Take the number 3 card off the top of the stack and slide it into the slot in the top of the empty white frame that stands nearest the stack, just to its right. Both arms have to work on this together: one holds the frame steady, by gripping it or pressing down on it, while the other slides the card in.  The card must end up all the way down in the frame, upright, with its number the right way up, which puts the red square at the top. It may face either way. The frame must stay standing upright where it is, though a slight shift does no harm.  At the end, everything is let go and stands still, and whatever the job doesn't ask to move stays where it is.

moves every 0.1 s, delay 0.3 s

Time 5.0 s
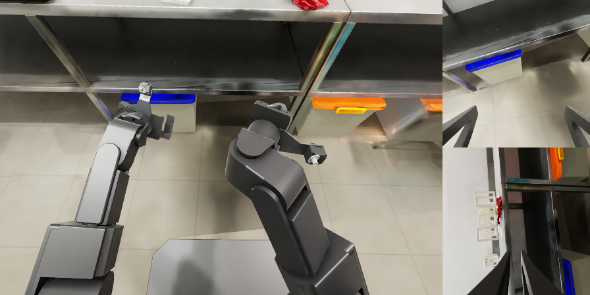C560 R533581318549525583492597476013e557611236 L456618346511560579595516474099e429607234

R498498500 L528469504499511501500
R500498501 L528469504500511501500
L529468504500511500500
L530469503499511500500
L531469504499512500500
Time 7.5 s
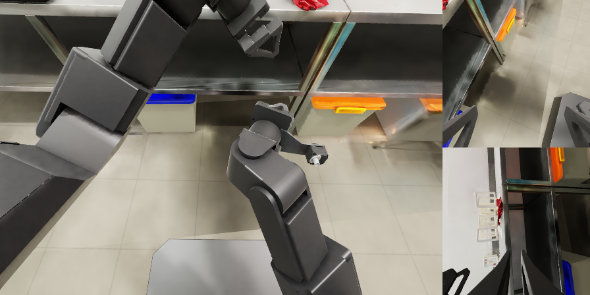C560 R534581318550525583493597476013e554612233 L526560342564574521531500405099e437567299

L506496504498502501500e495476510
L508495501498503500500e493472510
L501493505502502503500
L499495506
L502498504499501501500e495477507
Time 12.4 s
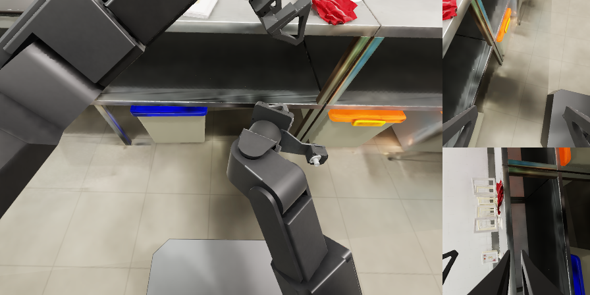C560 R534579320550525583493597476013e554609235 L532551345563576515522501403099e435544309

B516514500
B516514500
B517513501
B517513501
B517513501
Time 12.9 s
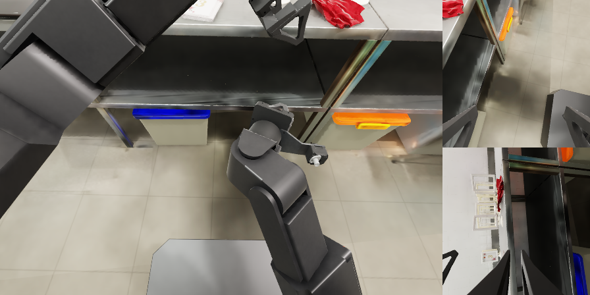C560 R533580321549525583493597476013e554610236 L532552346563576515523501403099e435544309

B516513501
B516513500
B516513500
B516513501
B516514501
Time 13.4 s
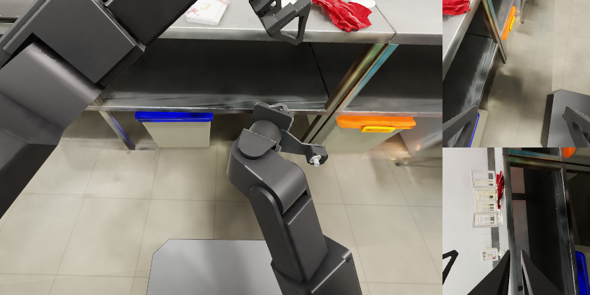C560 R533580322549525584493597476013e554610237 L532552347563576515523501403099e435544310

B517514501
B517514500
B517513500
B517513501
B516513501
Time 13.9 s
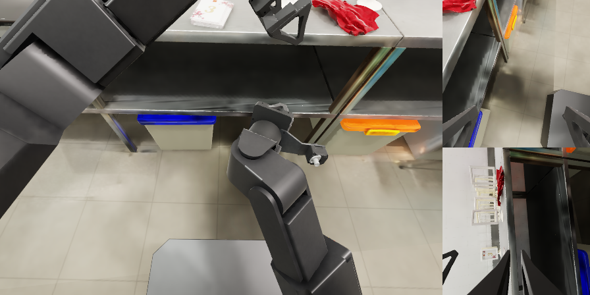C561 R532581320550525583493597476013e552611235 L531553345563576515522501402099e433545309

B516513501
B516514500
B516514500
B516514501
B517513501
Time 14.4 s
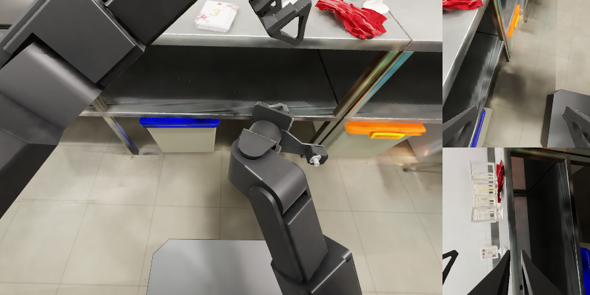C560 R533581322549525584493597476013e553611237 L531553347563576515523501403099e434545310

B517513501
B517513501
B516513500
B516513500
B516513500
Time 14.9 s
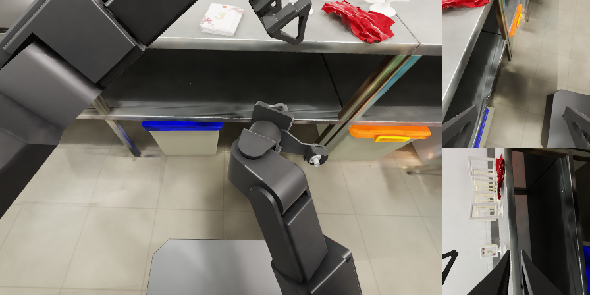C560 R534581317548525584493597475013e555612232 L532553342563576516524501403099e435546304

B516513501
B517514501
B517514501
B517514500
B517514500
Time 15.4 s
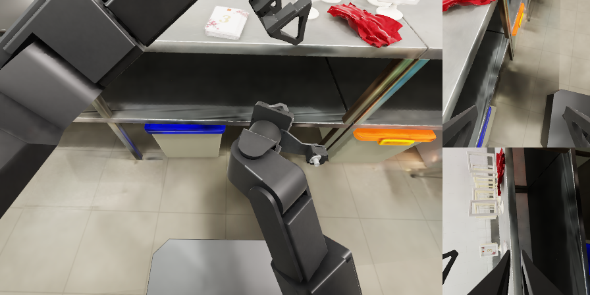C559 R534578323548525584493597475013e555608238 L532550349563576516524501403099e435542310

B516513501
B516513501
B516513501
B516513501
B516513500
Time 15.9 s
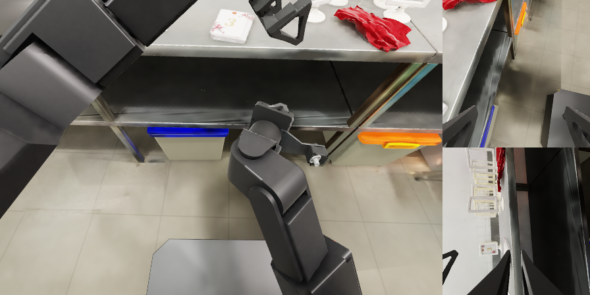C560 R529579321549525583493597476013e550609236 L528551346563576515522501403099e431544310

B517513500
B517513501
B517513501
B516514501
B516514501
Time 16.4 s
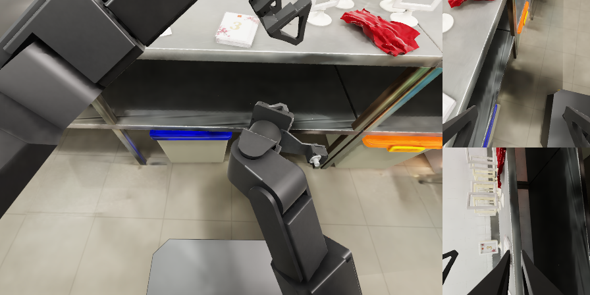C560 R531580324550525583493597476013e551611238 L530552349563576515522501402099e432545313

B516514500
B516513500
B517513501
B517513501
B517513500
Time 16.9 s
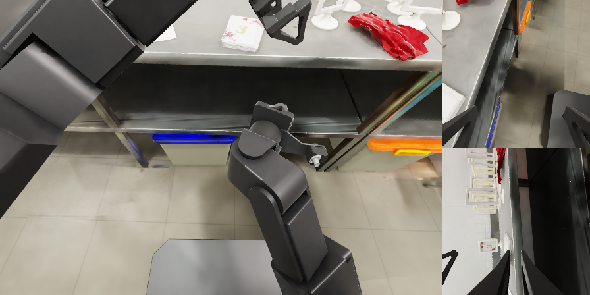C560 R534580320550525583493597476013e553610235 L533552346563576514521501402099e435544310

B516513500
B516514501
B516514501
B516514501
B517513501
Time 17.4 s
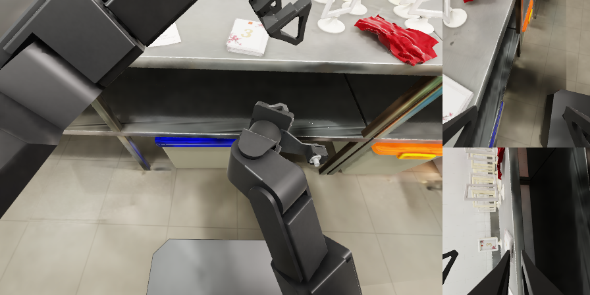C560 R535575325550525583493597476013e555606240 L534547350563576515522501402099e437540314

B517513500
B517513500
B516513501
B516513501
B516513501
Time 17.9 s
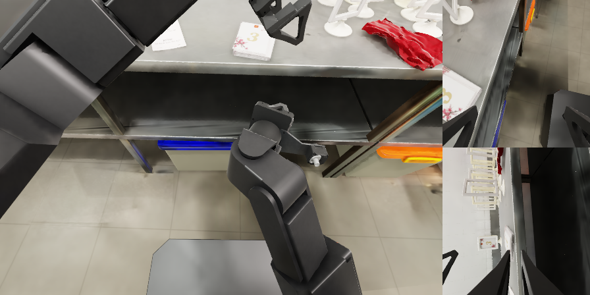C560 R538583319550525583493597476013e558613234 L536555344563576515522501402099e439547308

B516513501
B516514500
B517514500
B517514501
B517513501
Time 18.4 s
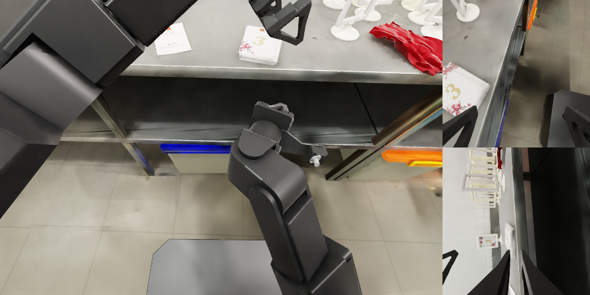C561 R532580320549525584493597476013e552611235 L530552345563576515523501403099e433545308

B517513500
B516513500
B516513501
B516513501
B516513501
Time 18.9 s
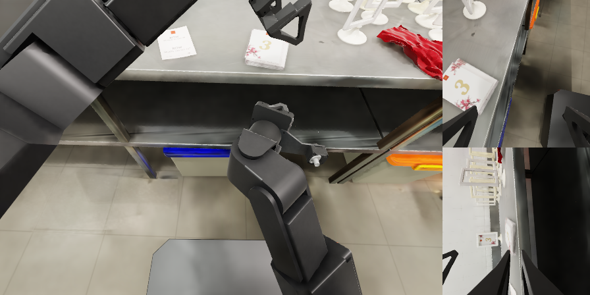C560 R535580320549525584493597476013e556610235 L534552345563576515523501403099e437544308

B516514501
B517514500
B517514500
B517513501
B517513501
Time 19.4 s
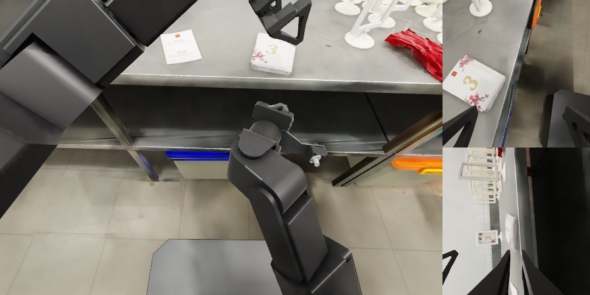C560 R532580321548525584494597475013e554610236 L530552346563576516524501403099e434544308

B516513501
B516513500
B516513500
B516513501
B516514501
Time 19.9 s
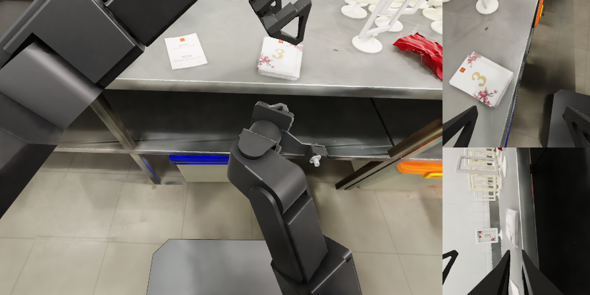C560 R532585320550525583493597476013e552615235 L531557345563576515522501402099e433549309

B516514501
B517514500
B517513500
B517513501
B517513501
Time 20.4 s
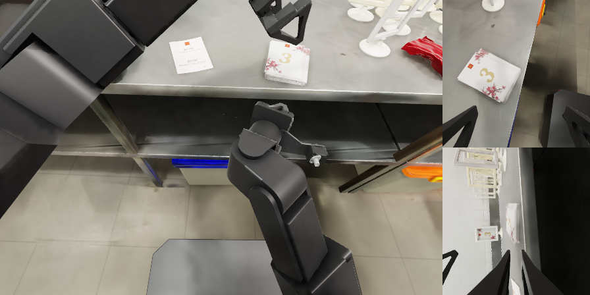C560 R533579322550525583493597476013e553610237 L532551348563576515522501402099e434544311

B516513501
B516513500
B516514500
B516514501
B517514501
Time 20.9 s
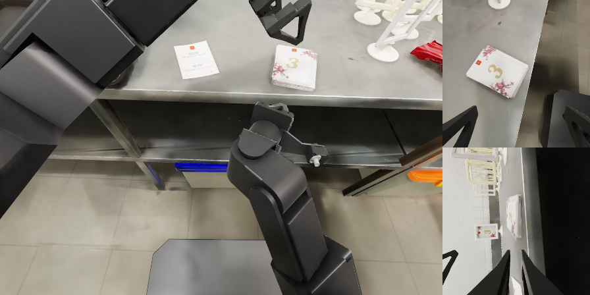C560 R535582317550525583493597476013e555612232 L533554343563576515522501403099e436547306

B517513501
B517513501
B513510500
B508507500
B505504500
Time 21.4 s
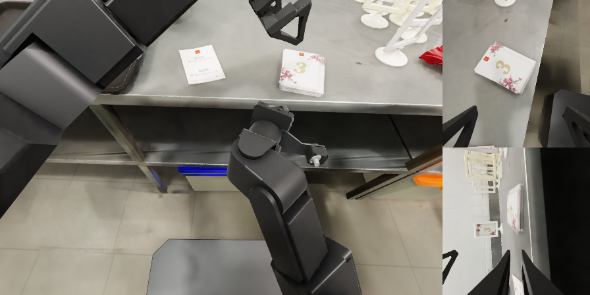C561 R532581321550525583493597476013e553611235 L531553346563576515522501402099e434545309

hold
hold
hold
hold
R498505513496502501500 L505504505
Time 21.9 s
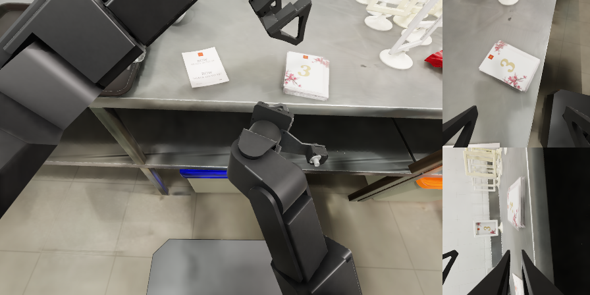C561 R535581320549525583493596474013e553610237 L533552346563576515523501403099e437544309

R496510527493504501500 L509508510
R495508527494504501500 L509508508
R495508526494504500500 L511508507e506486505
R497512524493504500500 L511508508e505483505
R495511526494503501500 L506508510
R497506517496502501500 L503506507
R501507513497501500500 L506507503
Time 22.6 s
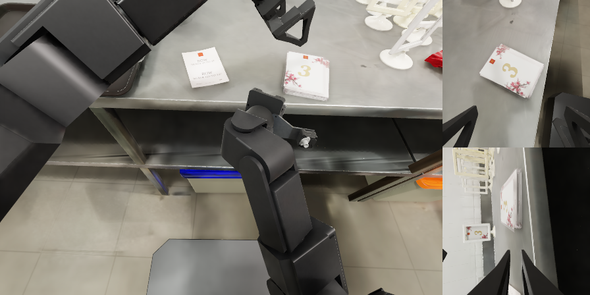C561 R533585332554534577491593465013e548608243 L537555350563576516523501403099e439542309

R503506512e506498511 L508505502
R504505513499501500500e508498512 L508506502
R507504512 L506505502e505493502
R505506510 L505504502e503493502
R505505509498501499500 L503503503
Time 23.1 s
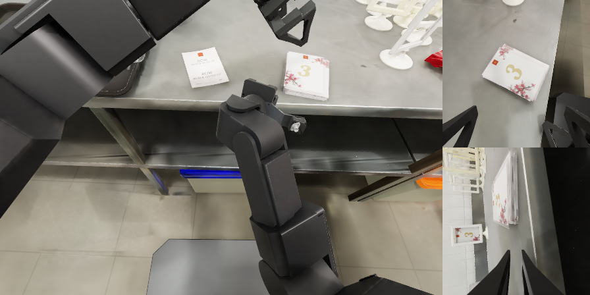C561 R533587337555537575489592463013e546607248 L539557352563576515523500403099e440539310

R504503507e508498509 L502502502e503499501
R503500505e512498510 L503501500e503500501
R504501506 L505501499
R502503507 L506502500
R501503506 L506502500
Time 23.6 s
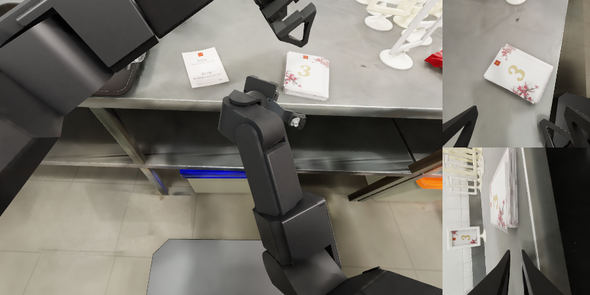C561 R535588340556539573488591461013e548606251 L539559354563576516524501403099e441538311

R501501505 L504501499
R501500504 L503500499
R500500503 L503500498
R500500502 L503500498
R500500502 L503500498
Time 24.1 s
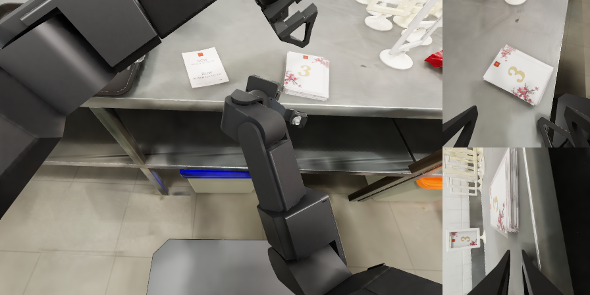C561 R535589341556538573489591461013e550606253 L540559354563576515523500403099e442538311

R501500502 L503500498
L502500499
hold
hold
hold
R502500502
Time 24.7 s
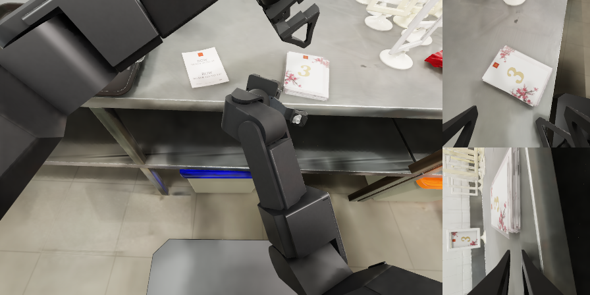C561 R536589342556538574489592461013e551606254 L541559354563576515523500403099e443538311

R504500503
R507500504
R507501505
R508501506
R508501505
R508501505
R508501506
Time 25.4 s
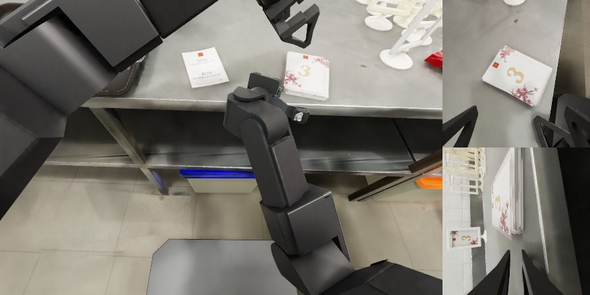C561 R537589344555537574490592461013e552605255 L541559354563576515523500403099e443538311

R507500505
R507500504
R506501503
R506502502
R505501501
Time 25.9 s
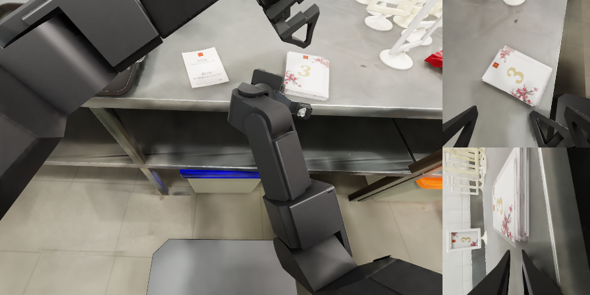C561 R539589346555537574490592461013e554605256 L541559354563576515523500403099e443538311

R503501500
R503501500
R503501500
R503501500
R502501500
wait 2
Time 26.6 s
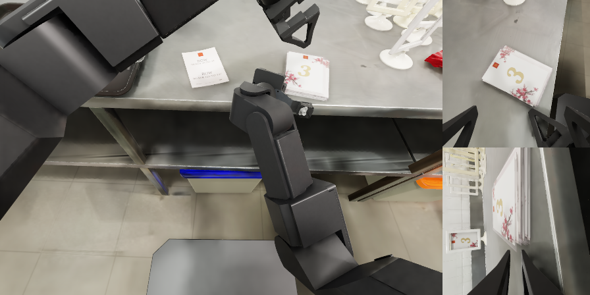C561 R540589346556538574490592461013e554604257 L541559354563576515523500403099e443538311

hold
R502500504
R503500507
R504499509
R504500509
R503499505501500500494
R501498502503500499494
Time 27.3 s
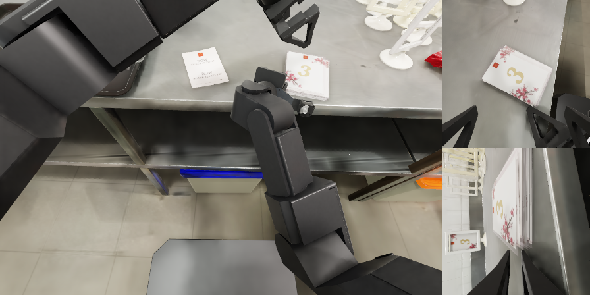C561 R541589349556538574489592461013e555604258 L541559354563576515523500403099e443538311

R500495500507500498500
R499495499509500496500
R497497498509499496500
R496500496509498496500
R497501495509499496495
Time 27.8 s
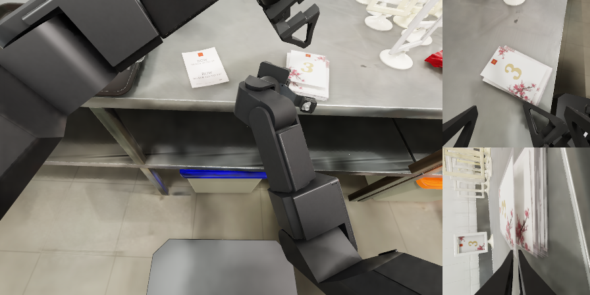C561 R542584351558527577490596473004e558604259 L541559354563576515523500403099e443538311

R497501496509499496495
R495504497504499497500
R496507496
R496507496
R496506496
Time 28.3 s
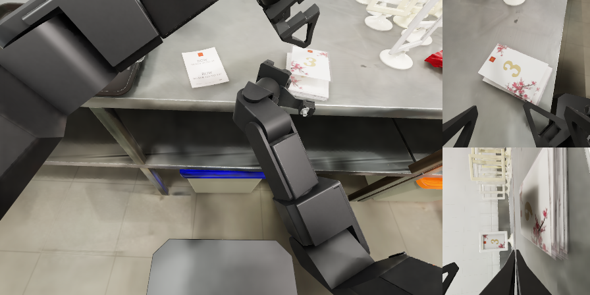C561 R543582351559513580494599488001e562604258 L541559354563576515523500403099e443538311

R496506496
R496506496
R497504497
R498503498
R498503498
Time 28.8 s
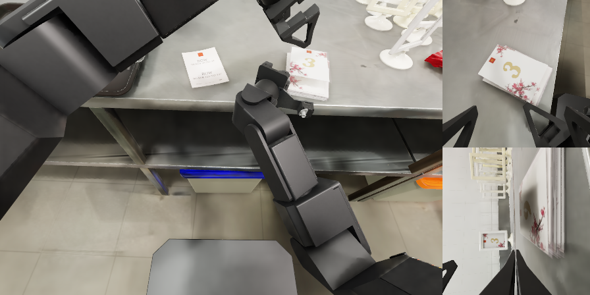C561 R542582351559513580495599488001e562604258 L541559354563576515523500403099e443538311

R498503498
R494500496 L488492503500500500460
R489497493 L476484506500500500460
R480487487503496501499 L467477511500499499460
R471477481506493503499 L461475514500497499476
R482473485512490504499 L469475510497495497492
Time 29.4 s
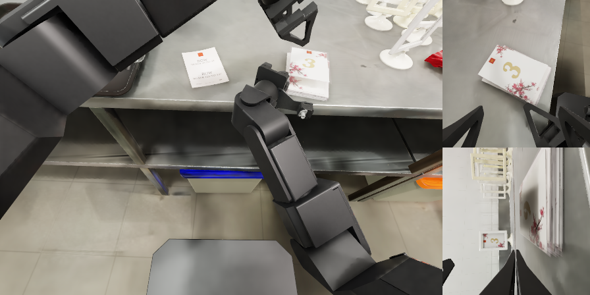C561 R542582350559513579496599487001e562604257 L539557353563577513521500402064e441537311

R498472494518488506499 L477475506494494495500
R512479496518489503499 L485478502493494494500e485489497
R514485495516490502499 L489481501493493494500e486488498
R509483495516489503499 L490484501494493496500
R508481495516488503499 L493486498492494495500
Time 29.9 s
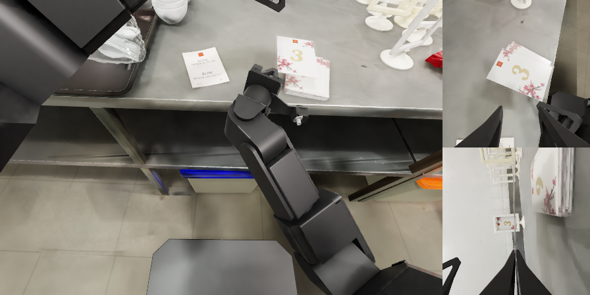C561 R535575345543500590492600504001e566605253 L528546357567573511528489405040e433532310

R510483495516489503499 L494485498492494494500
R510484496516489503499 L492484499492494494500
R508486497515488503499 L491484498492494494500e488492497
R509489498514489503499 L491484499492493494500e487490497
R510492499514489502499 L489484501494493496500
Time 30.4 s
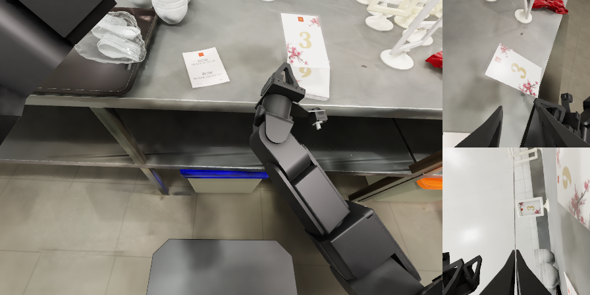C561 R538568342524475594482594530001e582604247 L526538357572569509537473411040e430529310

R510493500514490502499 L493484499493494495500
R511492500513490502499 L494485498492494494500
R510492500513489502499 L493483498492493494500
R510490500515490502499 L491483498492493494500e489494496
R510490502514490502499 L491482498493494494500e489493496
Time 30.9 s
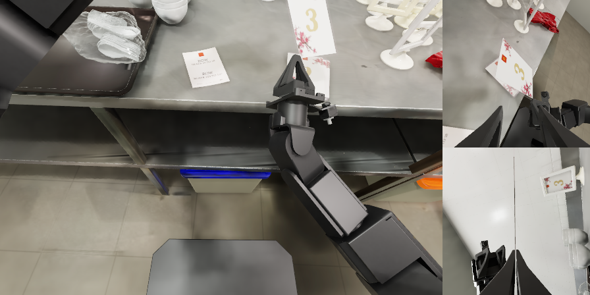C561 R540562339504449586466580549001e592601245 L524531357577563507545454423040e427527309

R509488503514489502499 L490482500494493495500
R510482502516490501499 L494484498492494494500
R507488504510495500499 L499491498495496496500
R504494506503500500499 L502498500499498498500
R502494504 L505501499500500498500
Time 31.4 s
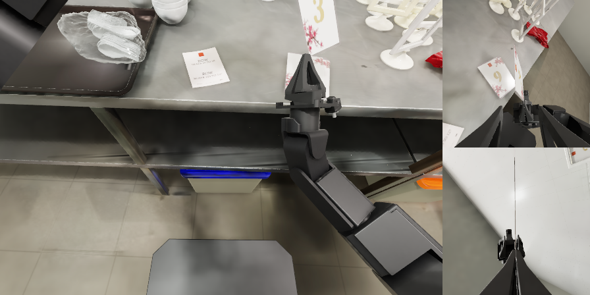C561 R544558336491430571452566558001e597598247 L522524356582557507547439436040e425525308

R502492503e503496508 L507503499499500498500
R502492503e503495509 L509505498498499499500
R501491503503500499499 L509505498
R503492503 L505504498498500499500
R503497501 L502504499
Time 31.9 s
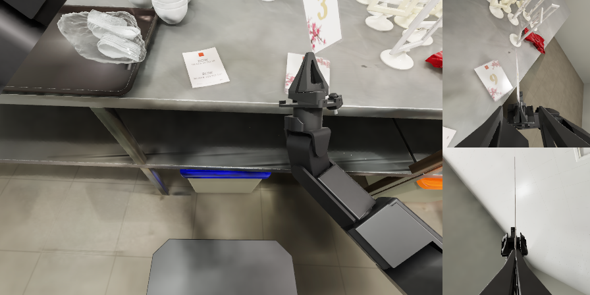C561 R544559337491430571451565558001e599597249 L524523357583555509548437438040e426525309

R502498501 L500504499
R501498501 L500505499
L500505499
L500504499
L500504499
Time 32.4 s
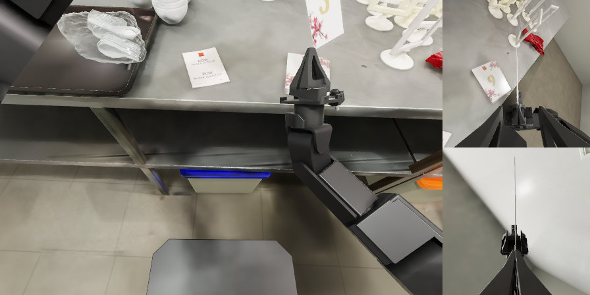C561 R544557337491428569452564560001e599596251 L525523357583554509548437439040e427526309

L500504499
L500503499
hold
hold
hold
